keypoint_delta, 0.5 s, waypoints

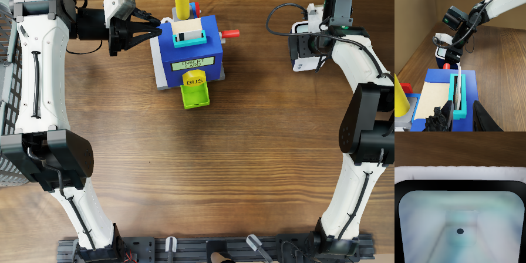R 313 851 517, -4 88 48, 99 -3 14, 86. L -88 574 391, 95 28 16, 17 -2 -98, 16. Camera 903, 0 96 29, 100 0 0

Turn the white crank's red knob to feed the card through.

R516500495497495488460500508 L494501501501501499499498508
